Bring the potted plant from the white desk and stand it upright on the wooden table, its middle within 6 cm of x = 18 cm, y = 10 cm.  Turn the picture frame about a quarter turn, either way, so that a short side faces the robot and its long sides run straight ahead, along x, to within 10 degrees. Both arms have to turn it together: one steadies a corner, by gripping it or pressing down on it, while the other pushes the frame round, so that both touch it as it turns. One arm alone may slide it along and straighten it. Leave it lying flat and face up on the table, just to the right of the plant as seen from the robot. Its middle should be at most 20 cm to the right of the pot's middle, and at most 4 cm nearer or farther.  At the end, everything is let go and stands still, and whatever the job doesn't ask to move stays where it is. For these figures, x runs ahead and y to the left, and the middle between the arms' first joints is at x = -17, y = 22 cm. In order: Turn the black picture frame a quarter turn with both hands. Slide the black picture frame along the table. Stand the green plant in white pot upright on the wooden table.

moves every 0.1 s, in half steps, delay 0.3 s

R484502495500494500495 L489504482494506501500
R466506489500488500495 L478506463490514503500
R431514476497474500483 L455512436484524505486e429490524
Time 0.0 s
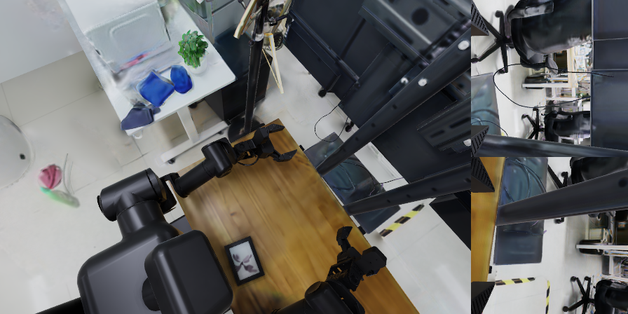C571 R615729251560562551564501423108e516715178 L560726351589526537538500408108e428722286

R405518467494464501485e479494382 L439514414478532506486e412482531
R389522455493460500473 L426520402477538508478
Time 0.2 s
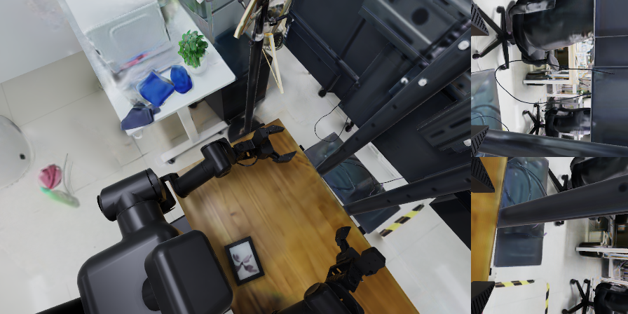C571 R613729251559561553566501425106e515715175 L559727349590528533535498406108e426722287

R379524452493456500479 L425520394474540505484
R372528451493454500471 L422520394472540507480
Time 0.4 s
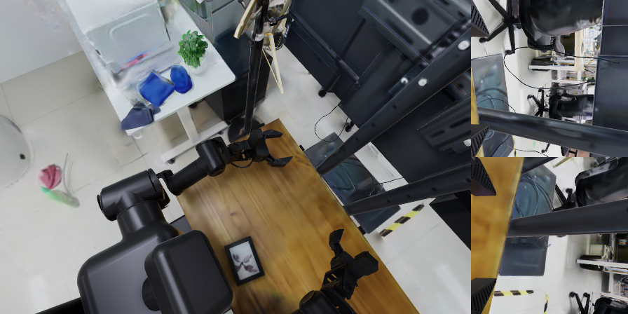C571 R605730250552562559574502433098e513715167 L555728341593531521525491404103e420721289

R372528451493456500480 L422522394474540508486e432470517
R370530450492456501472 L425520397474538508480e438470519
